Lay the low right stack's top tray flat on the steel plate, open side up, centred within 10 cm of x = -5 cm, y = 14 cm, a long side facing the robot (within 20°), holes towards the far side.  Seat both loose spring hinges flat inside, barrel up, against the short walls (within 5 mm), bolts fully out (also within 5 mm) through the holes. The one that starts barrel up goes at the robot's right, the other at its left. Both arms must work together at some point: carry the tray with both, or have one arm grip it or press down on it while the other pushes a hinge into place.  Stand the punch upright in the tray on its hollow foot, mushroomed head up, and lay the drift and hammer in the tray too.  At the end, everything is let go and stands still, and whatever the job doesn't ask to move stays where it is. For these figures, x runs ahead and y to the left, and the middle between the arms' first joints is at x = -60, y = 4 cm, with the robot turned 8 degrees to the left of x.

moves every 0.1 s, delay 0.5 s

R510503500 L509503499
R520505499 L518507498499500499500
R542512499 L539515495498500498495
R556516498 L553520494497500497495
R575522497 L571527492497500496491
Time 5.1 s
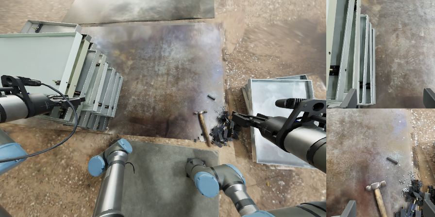C578 R575597261507588548599499489088 L385600286508588547599500485087

R582524497 L577529491496500495495
R588526497 L583532490496500495491
R587525497 L583532490496500495494
R587523497 L583533490496500495491
R587523497 L582532490496500495495
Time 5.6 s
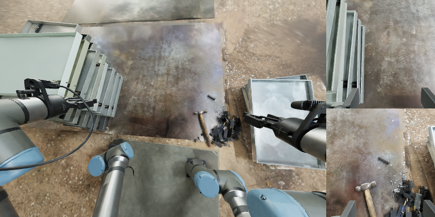C578 R591602261507588548599499489088 L400605284510589545599497485082

R588523497 L582532491496500495491
R588523497 L583532490496500496495
R588524497 L583533490495500496491
R588524497 L583532490495500496495
R588524497 L583531491496500495491
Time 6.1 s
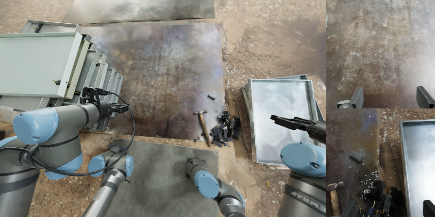C578 R631613259506588547599499489088 L438619279517590540598488485071

R588524497 L583530491496500495495
R588525497 L583531491496500495491
R587525497 L583531491496500495495
R585528497 L583532490496500495490
R583531497 L583531490496500495495
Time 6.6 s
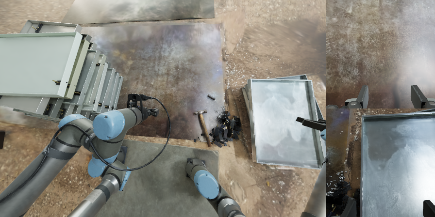C578 R671624257506588547599499489088 L476634275524591533597480486060

R578540498502499495483 L583531490496500496490
R574547499504499491483 L583531490496500496500
R562551500506498486463 L583532490496500495491
R554550500506498486478 L583532490496501495500
R536539500505498488472 L576530490496501496492
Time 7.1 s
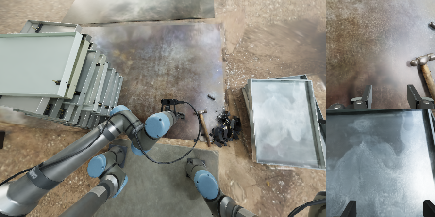C578 R711636256507588548599499489088 L514648271531591528595472488048

R526531499504499492487 L568526491497500496500
R511514500502499496491 L549520493498500497495
R505508500 L535514495498500498500
L516507498
L507503499
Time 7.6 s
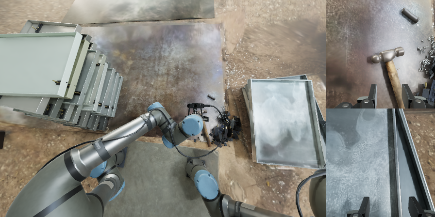C578 R741657256520582554598483491053 L552662266538590522593464489037

hold
hold
R502506500
R505513500
R506518501
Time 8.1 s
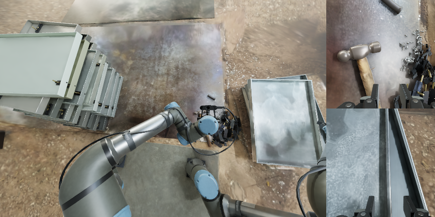C578 R745662255523580556597478491042 L570669264541589519591460490032

R507520500
R505516500
R504512500
R502505500
R501502500
hold
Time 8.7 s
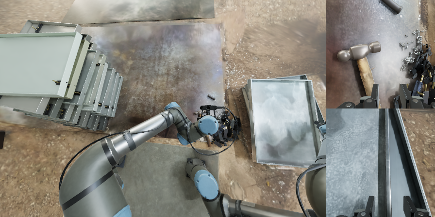C578 R747667256523580556597478491042 L570669264541589519591460490032

hold
R501501500
R501502500
R501502500
R500501500
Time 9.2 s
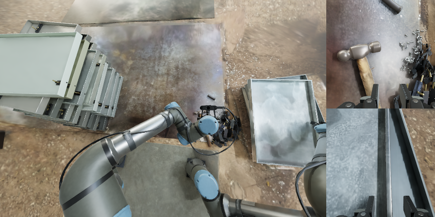C578 R748671256523580556597478491042 L570669264541589519591460490032

R500502500
hold
R500503500
R500503500
R500503500
R501503499
R501503499
R501503500
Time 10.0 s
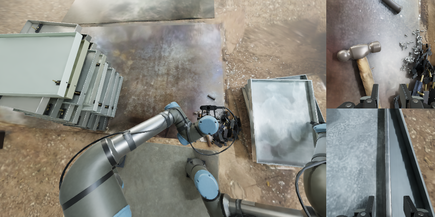C578 R748672256523579556597478491042 L570669264541589519591460490032

R500500500
hold
hold
R500499500
R500498500
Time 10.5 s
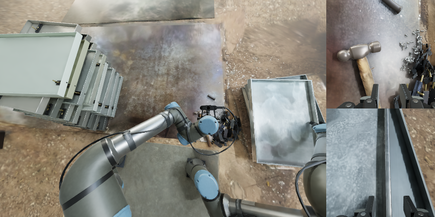C578 R748673256523579556597478491042 L570669264541589519591460490032

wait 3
R500497500500500499460
R500497500500500500460
R500497501500500500460
R499499501500500500475
R500500500500500500491
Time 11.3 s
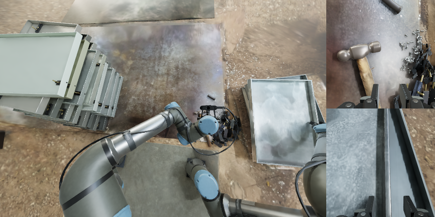C578 R749673256523580556597478491042 L570669264541589519591460490032

R500500500501500500493
R500500500500500500493
R500501500500500499493
R500502499
hold
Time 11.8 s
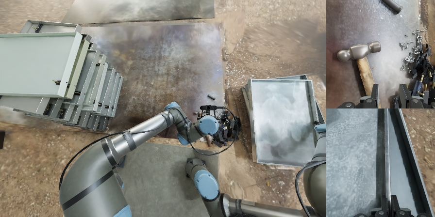C578 R749672256523580556597478491008 L570669264541589519591460490032

hold
hold
R493500499
R487499497
R476499495
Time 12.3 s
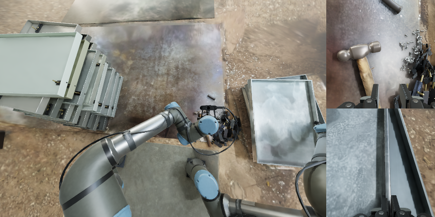C578 R749672256524579556597477491008 L570669264541589519591460490032

R471499494
R461500492
R457500491501500499493
R452500490
R453499490500500498493
R453500490
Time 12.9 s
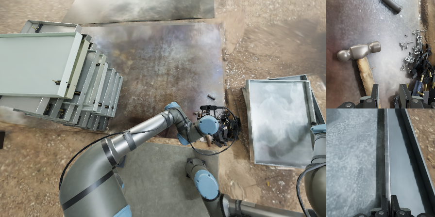C578 R743672254524580556597477491008 L570669264541589519591460490032

R453500490500500498493
R455500490
R457500490500500498493
R466500492
R472501494
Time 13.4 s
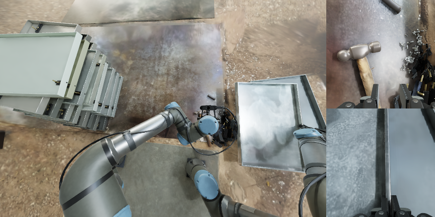C578 R722673250524579556597476491008 L570669264541589519591460490032

R479500496
R480501496
R488500497
R495501499
hold
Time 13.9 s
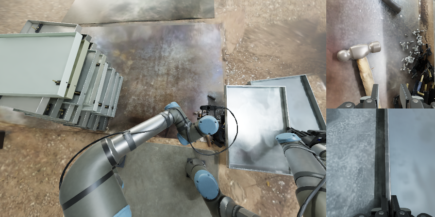C578 R703673246526579556596474491008 L570669264541589519591460490032

hold
hold
L509500499501500503500
L518500498501500507500
L534499497501499513500
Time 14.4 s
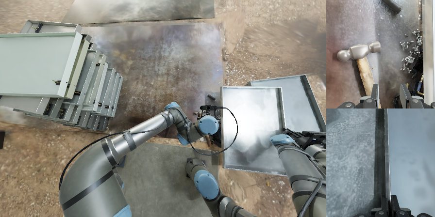C578 R697673245526579556596474491008 L570669264541589519591460490032

L543499496501499517500
L550499495502499520500
L550500495502499520500
L542503496501499517500
L534508497501499514500
L519516499501499508500
L510522500501500504500
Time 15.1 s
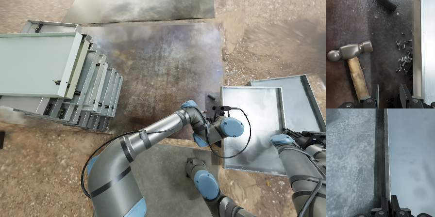C578 R697673245526579556596474491008 L583668263525595521597477491032

L501523501
L501521501
L500517501
L500513501
L499508501500500500468
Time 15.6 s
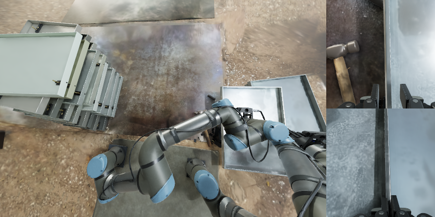C578 R697673245526579556596474491008 L599671261503597523600499492032

L500503501500500500468
L499501501500500500468
L500499501500500500483
L501499501500500499491
L500498501500500500491
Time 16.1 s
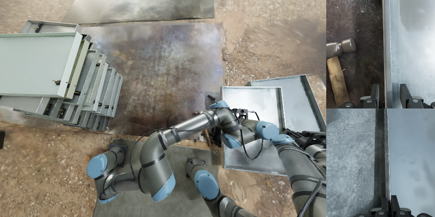C578 R697673245526579556596474491008 L599679261503597523600499491031

L501499501500500499491
hold
hold
R499502500 L500498500
R499502500 L500498500
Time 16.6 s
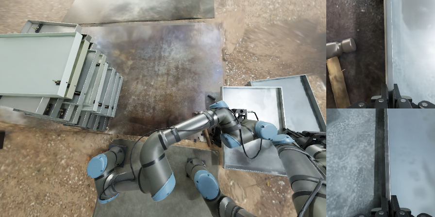C578 R697673245527578556596474491008 L599680261502597523600500491009

R495495504499500502493 L495488501499499501491
R491488508498499502493 L491479502498498502491
R485477514497497503493 L484466504497497503491
R482471518497496503493 L481459504497496502491
R474473525497494503493 L473461504497494502491
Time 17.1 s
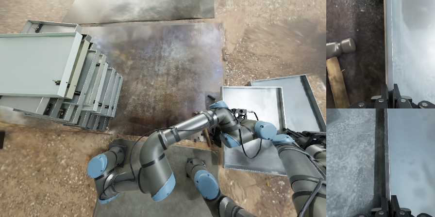C578 R697673245527578556596474491008 L599680262503597523600499491009

R470479530498493502493 L468468503498492501491
R456489542499488501493 L455481501499489500491
R446496550500486501493 L446490500500486500491
R435502557500483501493 L438498499500484499491
R434503557500484500493 L439499500500483499491
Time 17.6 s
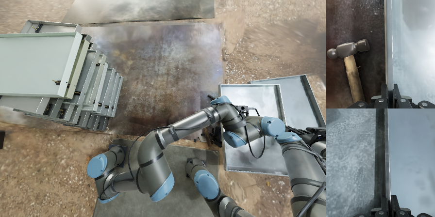C578 R691665249521582554597478496008 L592670263497598519600504495009

R431503557501483500493 L440501500500483499491
R431503556501484500493 L442500501501483500491
R430503556501484500493 L444501502501484499491
R428503556500484500493 L445501502501484499491
R427503555500484500493 L447501503500484499491
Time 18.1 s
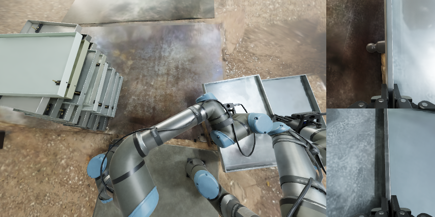C578 R669662270509583555597480516008 L569665263493598516599505515009

R425504554500483500493 L448501503500483500491
R424505554500483500493 L449502504501483499491
R422506553500483500493 L450503503501483499491
R421507552500484500493 L452504503501484499491
R420508550500484500493 L453505503501484500491
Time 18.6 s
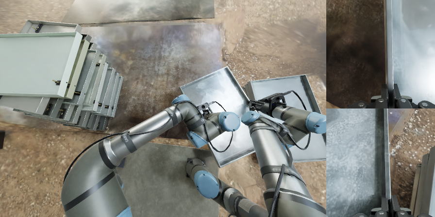C578 R637664296494583556589479540008 L542667263489598514591505540009

R419508548500485500493 L453506505501484499491
R419509546500485500493 L453507506501485499491
R419510542500486500493 L452508508500486499491
R420511540500487501493 L452509509501487500491
R420512537500488501493 L451510509501488500491
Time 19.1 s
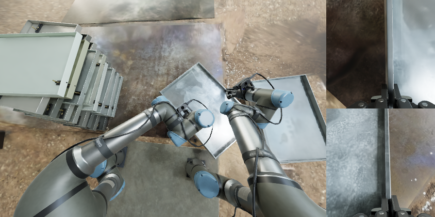C578 R602667320480583552576479562008 L519669264485598510578505563009

R419513536500488501493 L451511509501488500491
R419514534501488500493 L451512509500488500491
R418515534501488500493 L452513510500488500491
R418516533500488500493 L453514510501488500491
R417516532500488500493 L453515510501488499491
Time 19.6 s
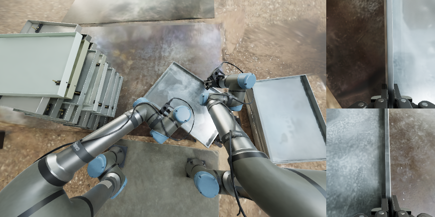C578 R565671340469583546560479577008 L497673266483598507562505578009

R418518529500488500493 L455516510501488499491
R420519528500488500493 L456517510500488500490
R435522523500490500493 L467520508501489500490
R449525518500492500493 L475523506501491500490
R470529510500496500493 L484527505501495500490
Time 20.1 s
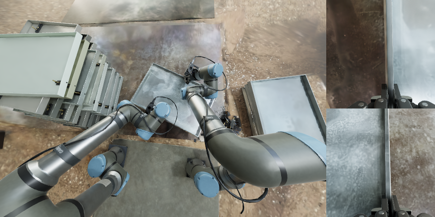C578 R528678355460583540544479587008 L475680270482598504546505589009

R479531507 L486530505
R491531503 L491531503
R494531502 L494531502
R498523501 L498523501
R498518500 L499517501
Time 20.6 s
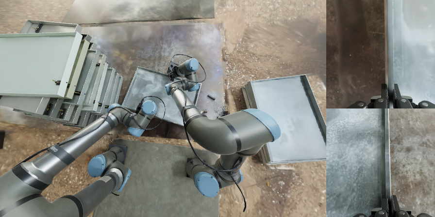C578 R498688366455583533530479593008 L459689274482598502531504595009

R499508500 L499508501
R499505500 L499504501
R500502499
R499502499
R499502499
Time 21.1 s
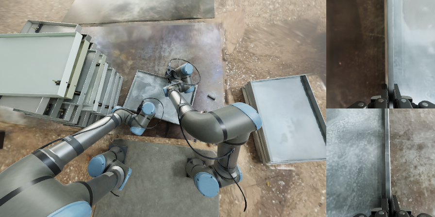C578 R494700367454583533529479593008 L456702275482598501530504595009

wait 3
R499502500 L499501501
R499503500
R499504500 L499502501
R499504500 L499502501
R499504500 L499502501
R499504500 L499502501
R499504500 L499502501
R499504500 L499503501
R499504499 L499503500
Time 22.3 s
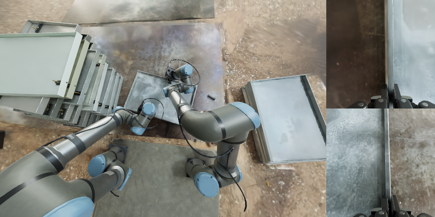C578 R494702367454583533529479593008 L456704275482598501530504595009

R500500500 L500500500
L500500500
R500499500
hold
hold
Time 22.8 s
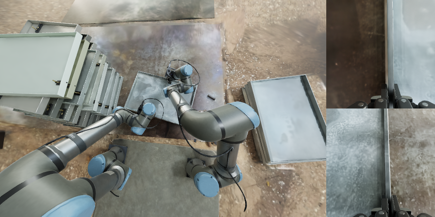C578 R494702367454583533529479593008 L456704275482598501530504595009

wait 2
R501499501501500500517 L500500501500500500514
R500499501501500500517 L500499501500500500514
R500499501501500500517 L500500501500500500514
R500500500500500500508 L499501499500500500508
R500491499 L499494500
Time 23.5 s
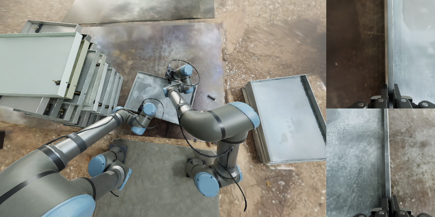C578 R494702367454583533529479593008 L456705275482598501530504595009

R499481497 L499487500
R500471494 L500477501
R500469492 L500474501
R512463485 L500470501
R523458479 L500469501
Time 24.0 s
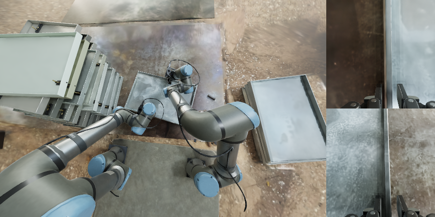C578 R494702367454583533529479593024 L456704275482598502530504595023

R540457466499504500500 L500472501
R549459458498507499500 L500477500
R559474448494516498500 L500487500
R564486445492522496500 L500494500
R567497441491527496500
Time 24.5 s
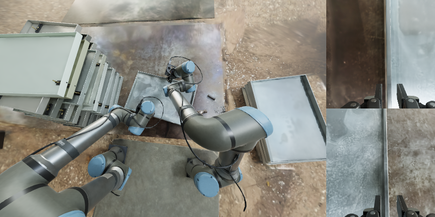C578 R496688363454583533529479593024 L456694275482598501530504595023

R567497441491526496500
R567498440491526496495
R567498440491526496495
R567499439491527496494
R567499439491527496500
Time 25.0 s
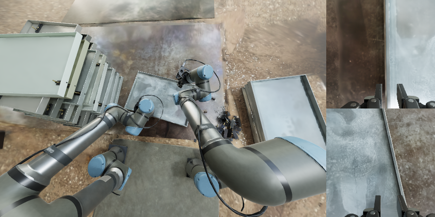C578 R520675342464587535548484587024 L456687275482598502530504595023

R567498439491526496500
R567498439491526496500
R567499439491526496500
R567499439491527496500
R567499439491526496495
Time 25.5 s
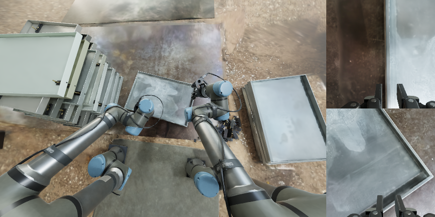C578 R551674314485593533579491561019 L456687275482598501530504595023

R567498438491527496495
R566501439491526496494
R564502440491526496500
R553509451493521497500
R543514460494517498500
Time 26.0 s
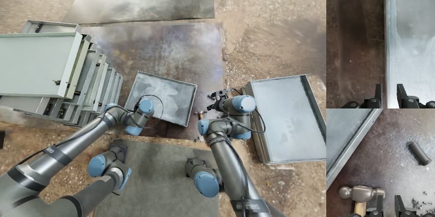C578 R581673285503598521597492525018 L456687275482598501530504595023

R533521471497509499500
R529524475498504499500
R525529478
R524532479
R520530483
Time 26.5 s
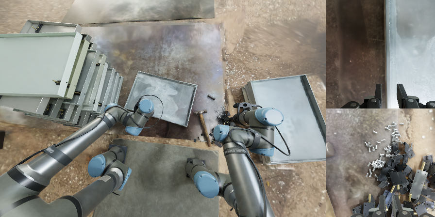C578 R609675260513599505598487488013 L456687275482598501530504595023

R516526487
R508515493
R504507496
hold
hold
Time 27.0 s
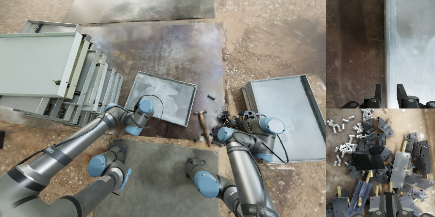C578 R622686249515599502597486483013 L456687275482598501530504595023

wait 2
R499507505
R499513509
R499519512501500501500
R500519511
R501517507
R501513503
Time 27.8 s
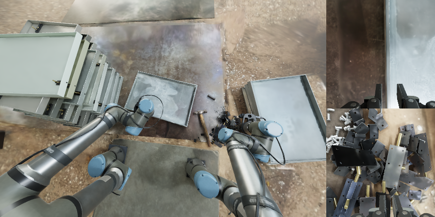C578 R625691246515599502597486483013 L456687275482598501530504595023

R501507501
R500503500
hold
hold
hold
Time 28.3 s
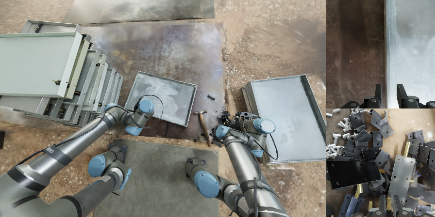C578 R625699250514599503598487482013 L456687275482598501530504595023

hold
R500501500
hold
R500502500
hold
R501502500
hold
R500502500
hold
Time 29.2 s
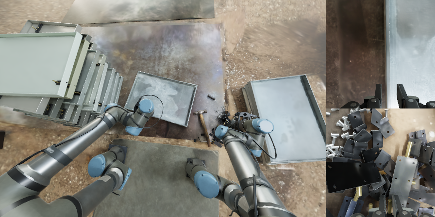C578 R625700250514599503598487482013 L456687275482598501530504595023

R500502500
hold
R500502500
hold
R501502500
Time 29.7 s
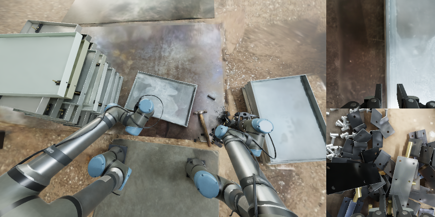C578 R625701250514599503598487482013 L456687275482598501530504595023

R500500500
hold
R499499499
R500500500
hold
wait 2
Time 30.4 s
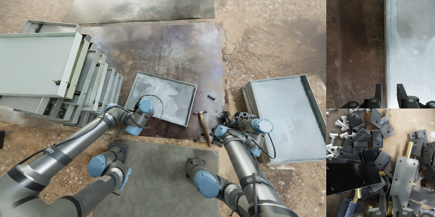C578 R625701250514599503598487482013 L456687275482598501530504595023

R501501501500500500488
R501501501500500500488
R501501501500500500488
hold
hold
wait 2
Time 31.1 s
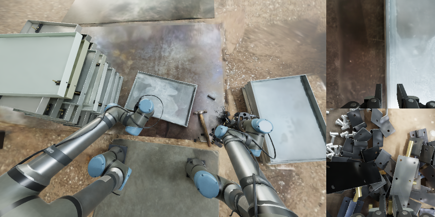C578 R625701250514599502598487482008 L456687275482598501530504595023

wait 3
R501493501
R502486500
R502478500
R502476500 L500499500
R498468502 L500500500
R494461503
R484451506 L506496499504500496500
R476447509 L512493498508500493500
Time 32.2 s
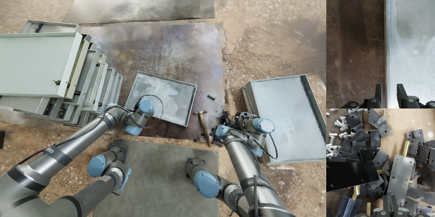C578 R625698250513599502598487482004 L456687275482598501530504595023

R460454515495498513497 L523485495516501486500
R449465519490495526497 L530481494520501481500
R435475525486493537497 L535476493524502477500
R428479527485493538497 L536476493523502478500
R423480530484493538497 L536476493524502478500
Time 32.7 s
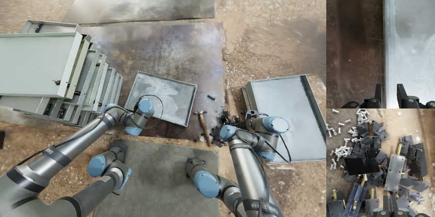C578 R622682251513599502598487482004 L457686275485599504530500595023

R423480530485493538497 L536476493524501478500
R423480530485493538497 L535476492524501477500
R424480529485493539497 L535476492523501478500
R424479530484493538497 L535477492523502478496
R424479530485493538497 L535477492523501478500
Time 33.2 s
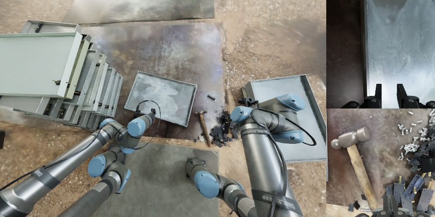C578 R595667261469594484595529489004 L472676273516592537526460588023

R424479530485493538497 L535477491524501478495
R425479530485493539497 L534477492524501478500
R432481528486494535497 L534477493524502478500
R439483525488494531497 L534477493523502478500
R457488518491496522497 L534479496523501478500
